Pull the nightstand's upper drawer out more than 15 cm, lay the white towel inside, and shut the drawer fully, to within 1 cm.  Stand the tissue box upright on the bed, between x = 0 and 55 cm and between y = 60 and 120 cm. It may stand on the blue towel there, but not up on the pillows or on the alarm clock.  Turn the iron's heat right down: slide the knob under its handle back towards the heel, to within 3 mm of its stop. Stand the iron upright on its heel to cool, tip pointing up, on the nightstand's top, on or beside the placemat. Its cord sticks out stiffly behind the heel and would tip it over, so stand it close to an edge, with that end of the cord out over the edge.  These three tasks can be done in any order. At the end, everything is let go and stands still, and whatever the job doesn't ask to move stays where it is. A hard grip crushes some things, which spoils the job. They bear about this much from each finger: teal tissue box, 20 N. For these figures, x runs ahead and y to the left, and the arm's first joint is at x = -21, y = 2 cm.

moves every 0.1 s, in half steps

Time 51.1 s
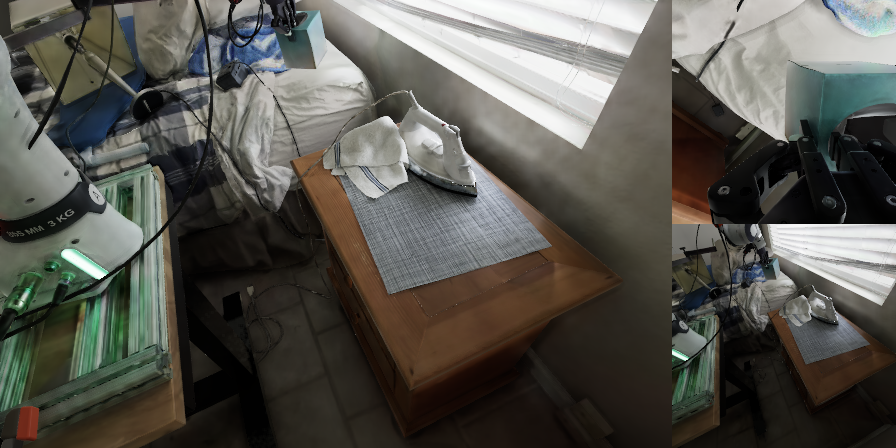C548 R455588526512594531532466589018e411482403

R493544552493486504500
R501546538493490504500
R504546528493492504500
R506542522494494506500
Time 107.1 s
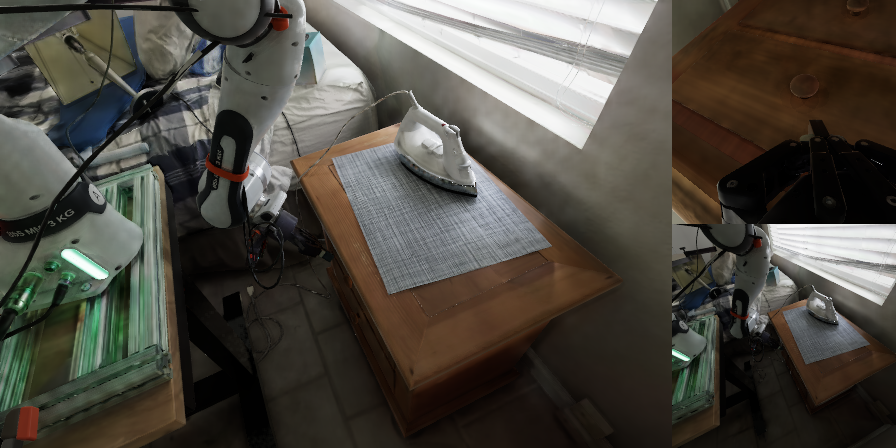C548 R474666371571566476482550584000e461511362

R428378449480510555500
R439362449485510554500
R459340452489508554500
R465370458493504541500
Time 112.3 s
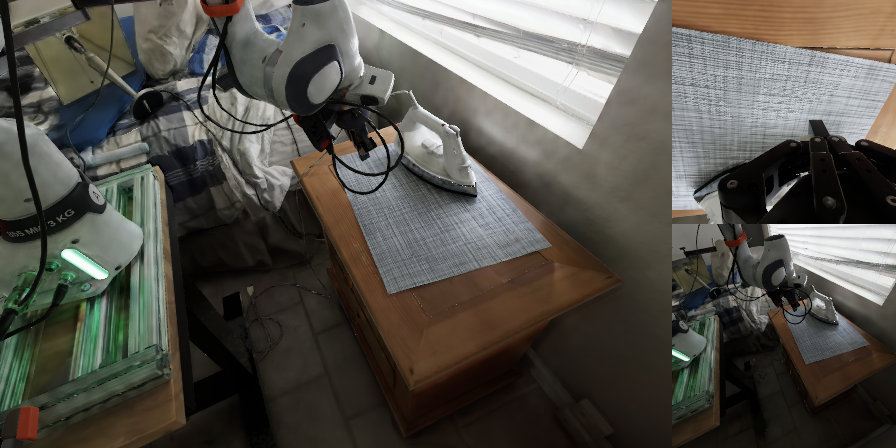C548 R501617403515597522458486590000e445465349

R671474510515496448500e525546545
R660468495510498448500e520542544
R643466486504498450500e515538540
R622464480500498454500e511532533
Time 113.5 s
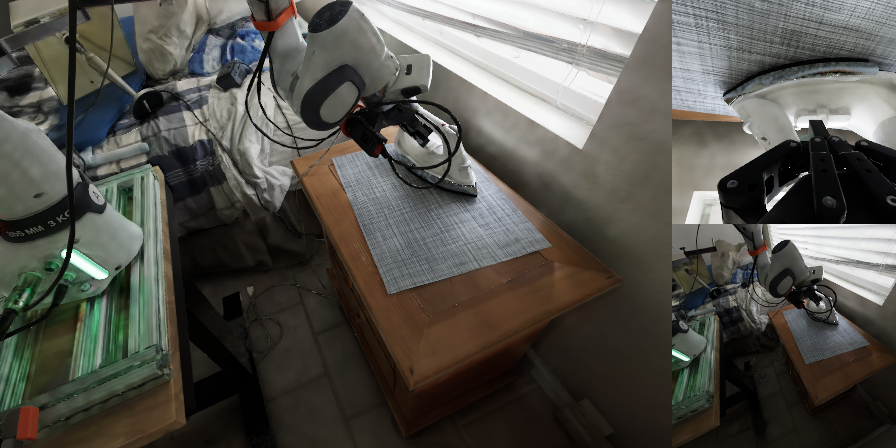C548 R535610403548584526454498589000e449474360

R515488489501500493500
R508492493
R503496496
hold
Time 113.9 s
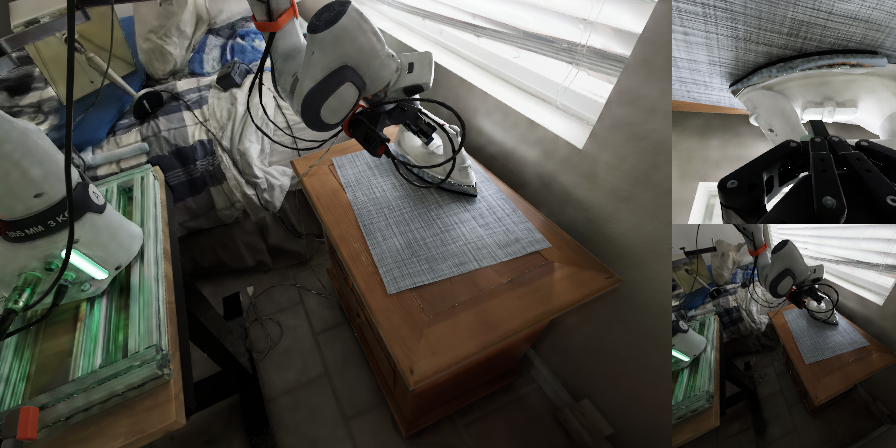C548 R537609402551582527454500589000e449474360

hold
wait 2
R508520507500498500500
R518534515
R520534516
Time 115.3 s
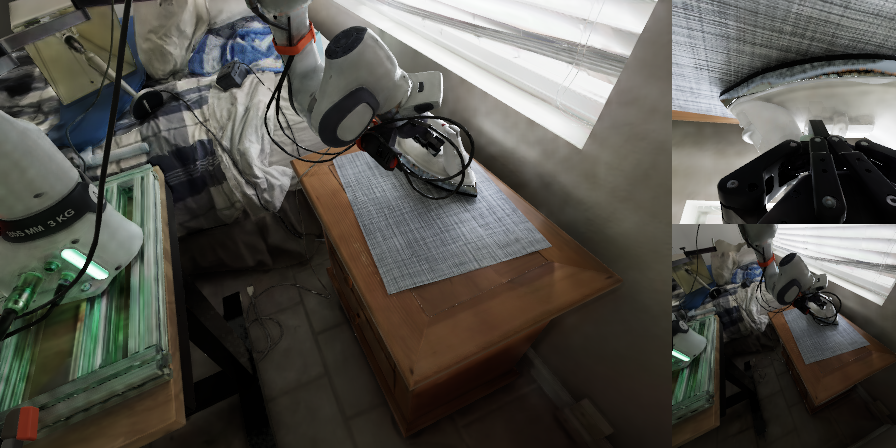C548 R542619404551582527453501588000e454484362

R512516516
R512518516
R510516517
R507514517
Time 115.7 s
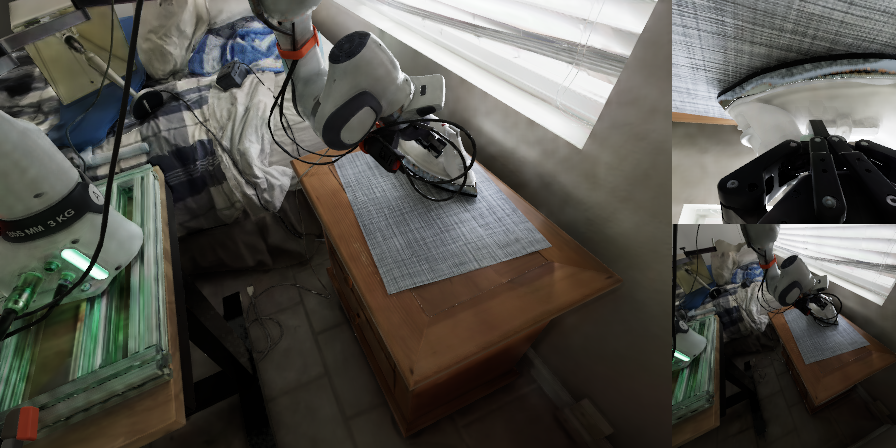C548 R543620405551581527453501588000e455486362

R504508516
R503504514
R502502512
R502502512
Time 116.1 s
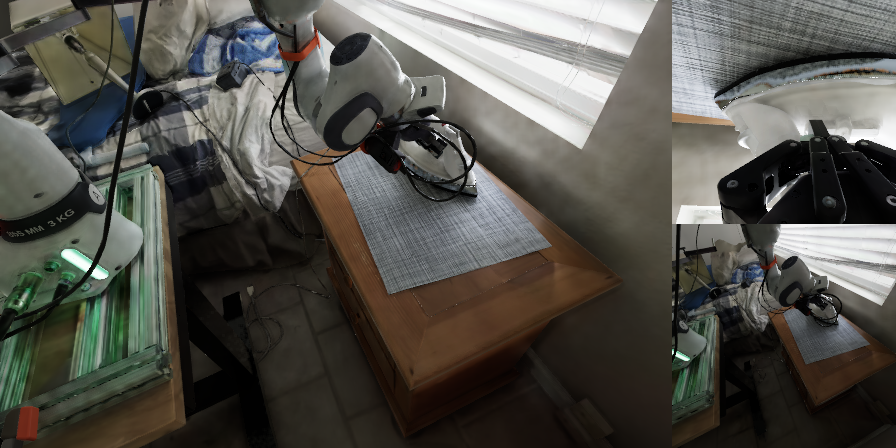C548 R544621405551581527453500588000e456487362

R501502511
R501504506
R499504503
hold
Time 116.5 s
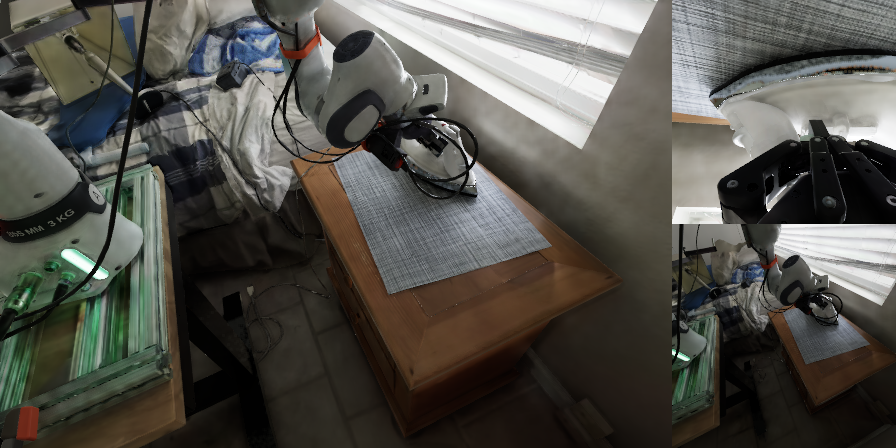C548 R544621407550582527452500588000e456487362

hold
hold
R495500507
R492498514
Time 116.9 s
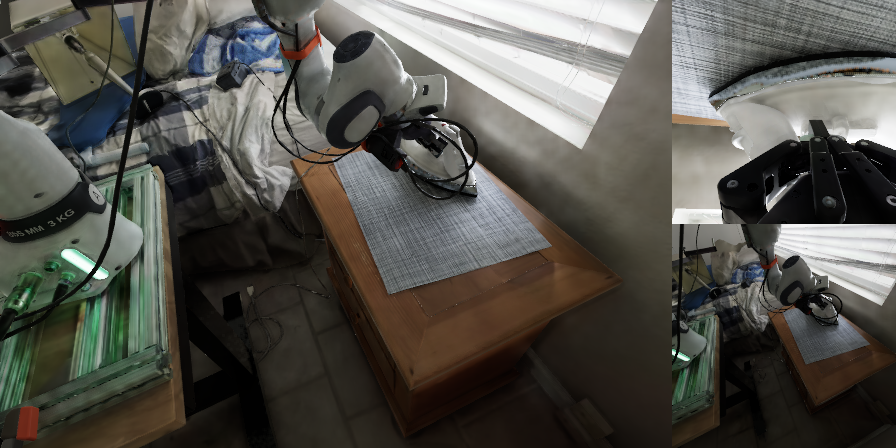C548 R544621407550582527452500588000e455487363

R487498521
R486498524
R488498516
R489498513
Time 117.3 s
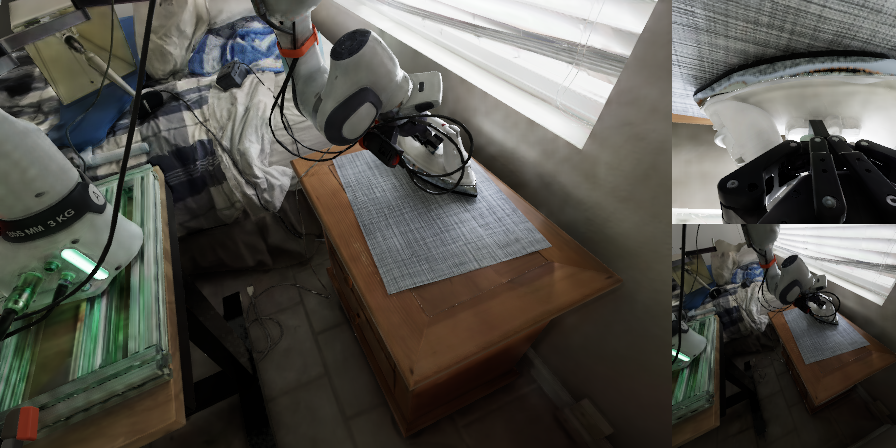C548 R542621411550582528450500587000e455487364

R490498510
R491498509
R490498510
R488498511
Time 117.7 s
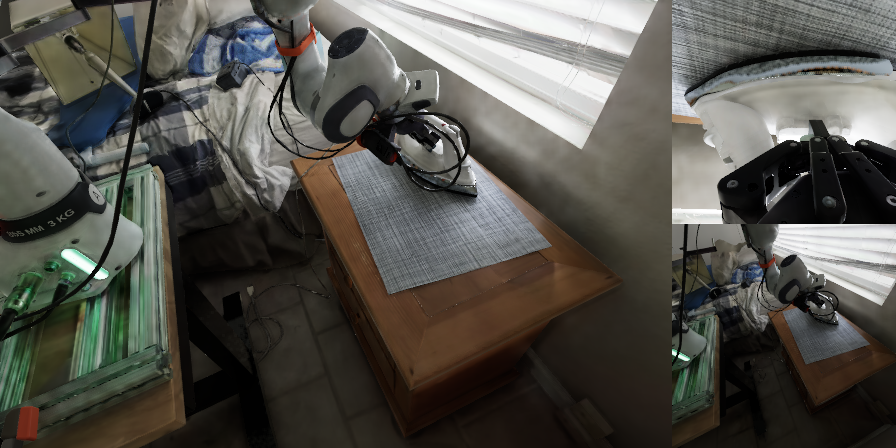C548 R541621413549582528450500587000e454487366

R488498511
R491498508
R491498508
R492498507
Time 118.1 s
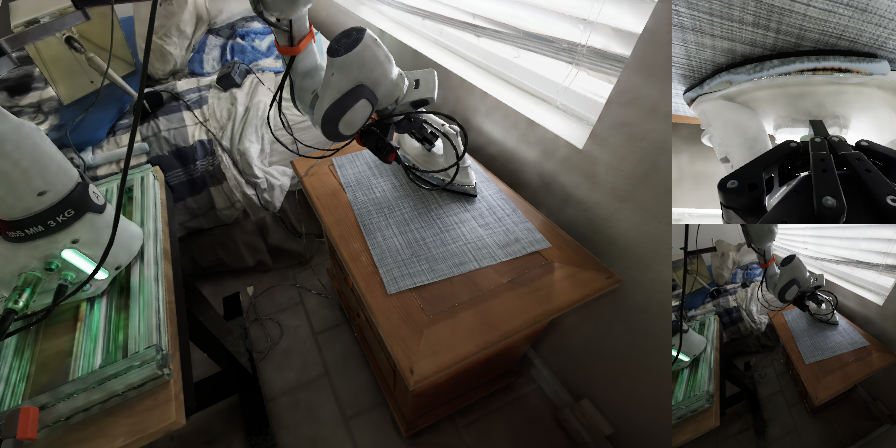C548 R541621413550582528450501587000e453487367

R492498507
R492498507
R492498507
R491498505
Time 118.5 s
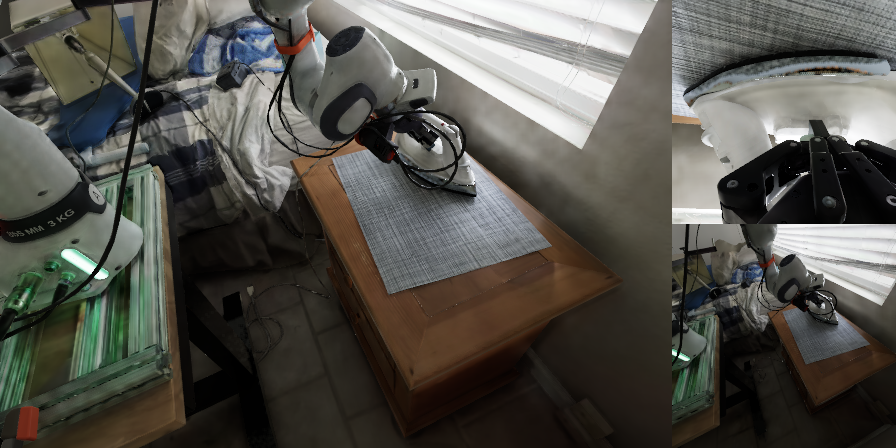C548 R541621414550582527451501587000e453487368

R493498504
R495498498
R495498496
R497498495
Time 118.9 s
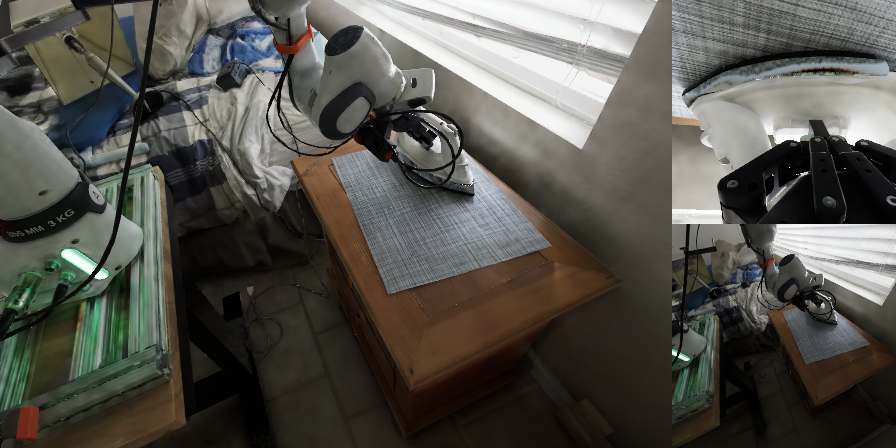C548 R540621415550582527452500588000e453487369

R497498495
R497498495
R498498497
R501496497
R501496497
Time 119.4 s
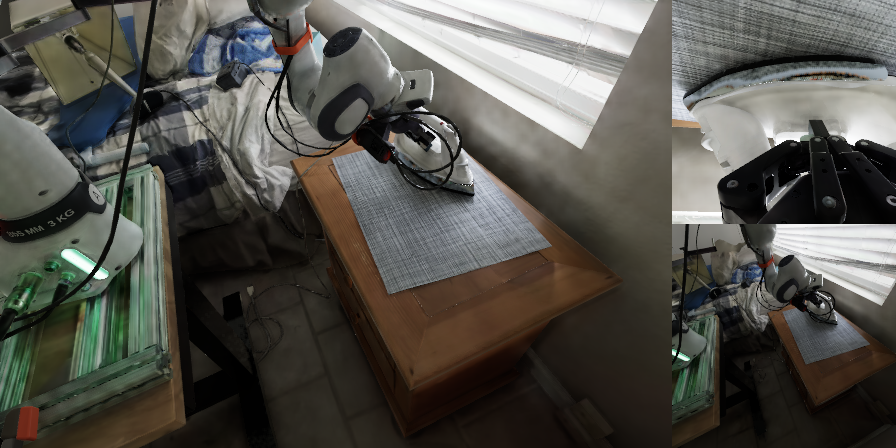C548 R539622414550582527452500588000e453487369

R503494498
R503494498
R497476486
R488458475
R476436456
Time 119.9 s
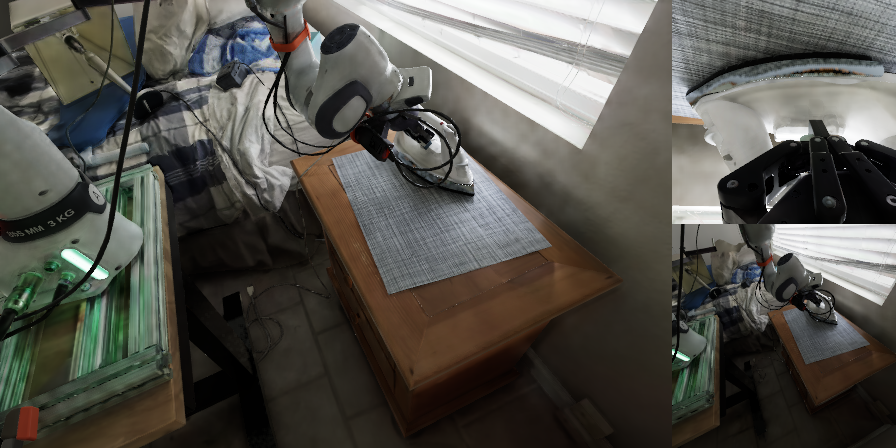C548 R538619413550582527452500588000e452485368

R468418442
R473434451
R479456466
R486478483
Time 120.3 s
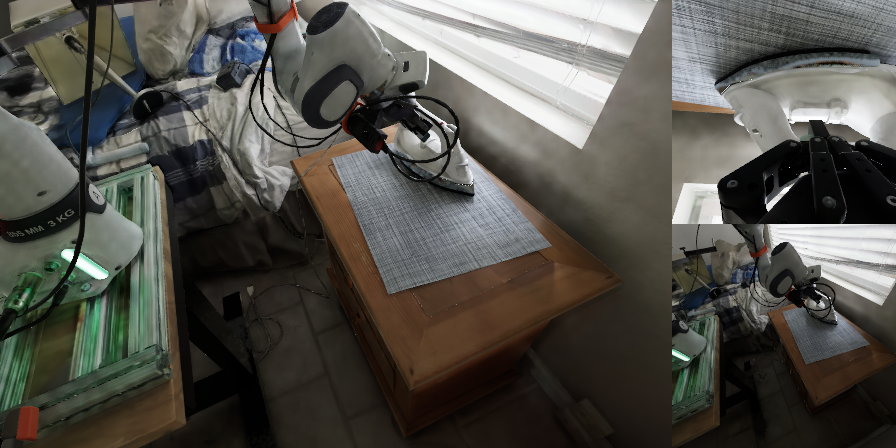C548 R536610407551582527453500588000e449476364

R490496494
R496502497
R502504499
R507502501
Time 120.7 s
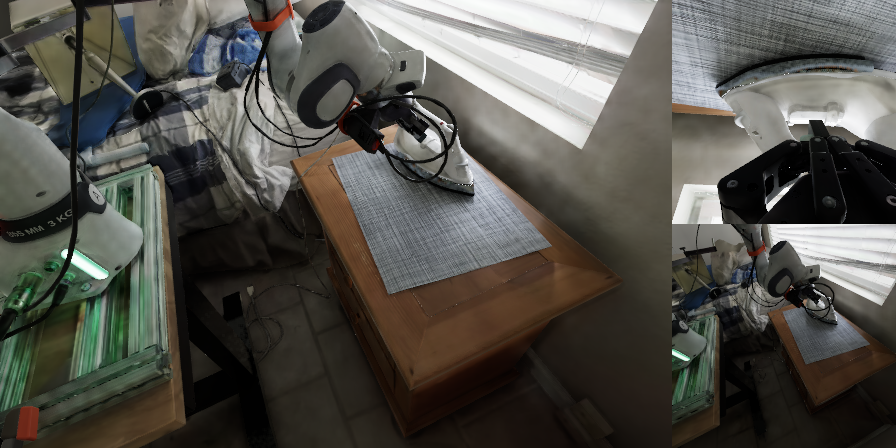C548 R534610407550582527452500588000e448475363

R507500501
R508500502
R506502503
R506502503
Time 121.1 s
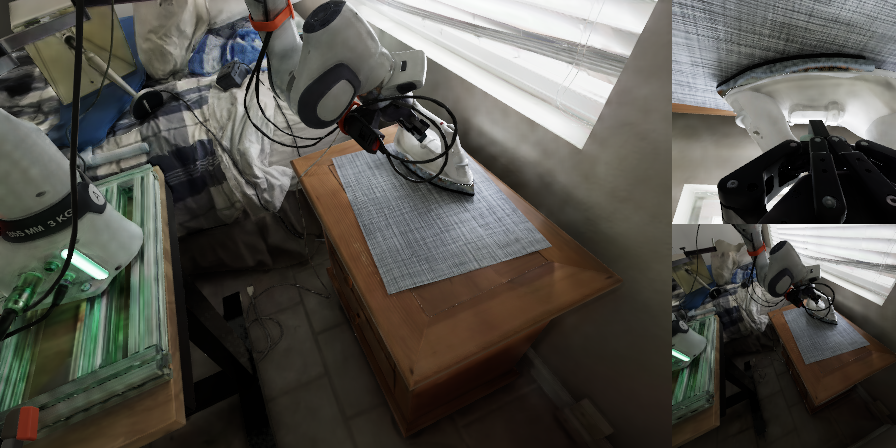C548 R534610406550582527452500588000e448475363

R505502502
R505502502
R503504501
R503504501
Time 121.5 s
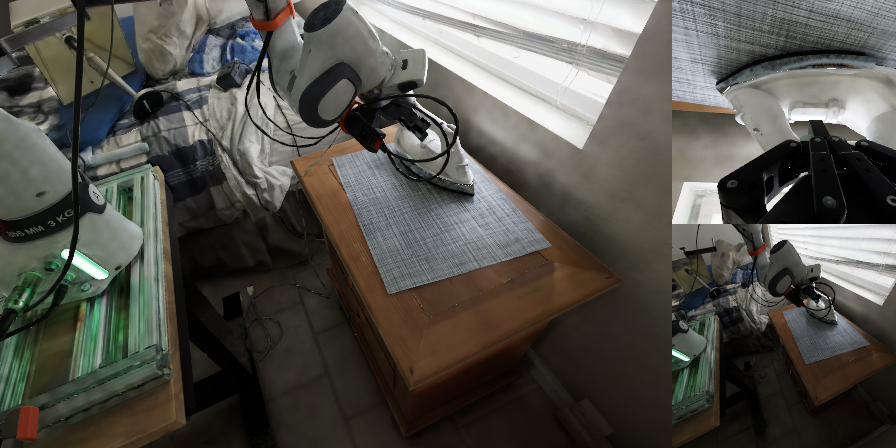C548 R535609407550582528452500588000e448475363

R500506500
R500506500
R503496494492488507514
R506486490484474512500
R512472484477466515500
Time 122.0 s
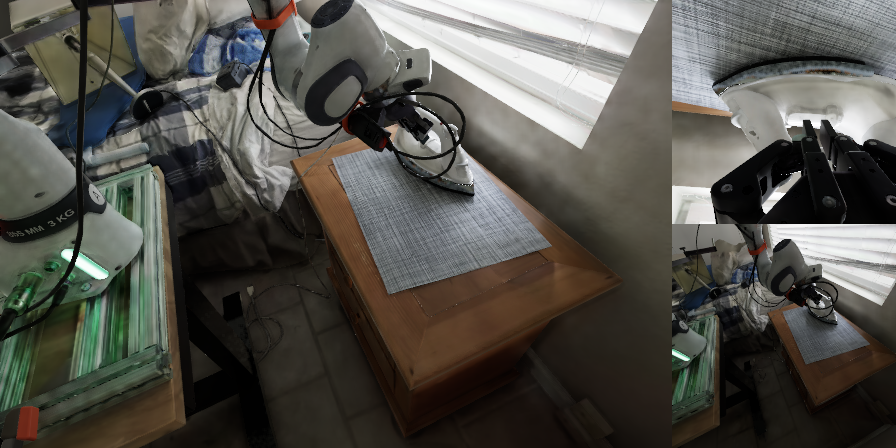C548 R534611407547584527447501585012e449474361

R514458476473462517496
R511450475470460517500
R506448478471458518500
R504452482471458518507
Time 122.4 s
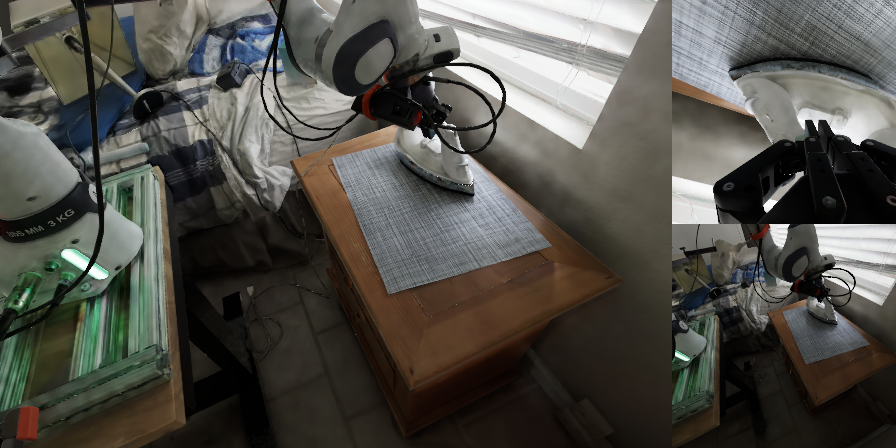C548 R537605403532592522429508570009e449469351

R503458485473456517507
R506464485477456515509
R507470487478456514500
R509476488485454513511
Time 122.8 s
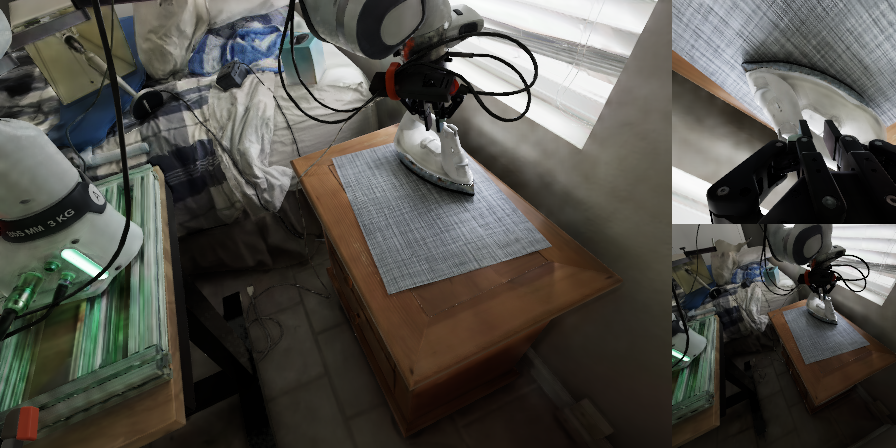C548 R539600401519597516414509551020e448467345

R513482490488452511507
R518490492496450509515
R523500496502450508509
R527510499508448507516
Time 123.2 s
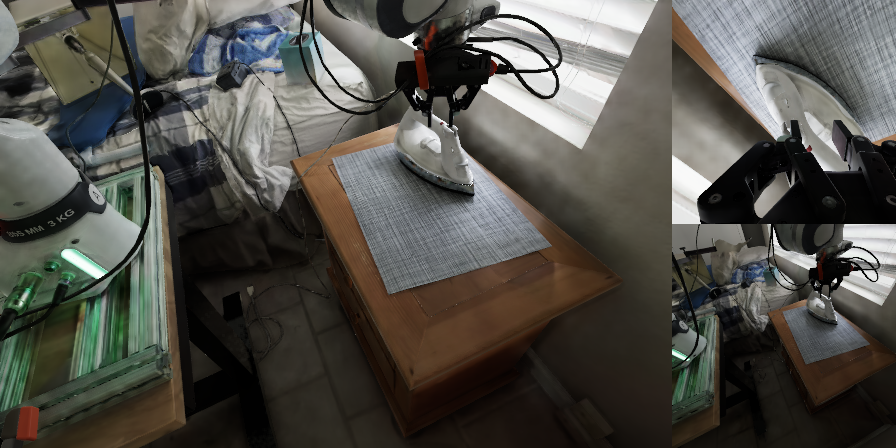C548 R541597398511598516404506527037e450469339

R529516502511448508509
R531518506514448508516
R531516510516448507508
R530514513516448507516
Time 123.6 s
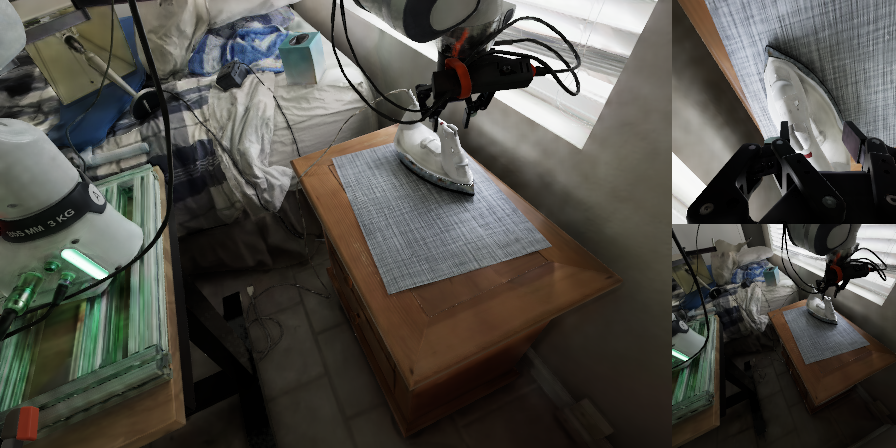C548 R545598395503598521400503499055e454475332

R531512515518448508509
R529512516517452509516
R528512517516458507508
R524512519516464507506
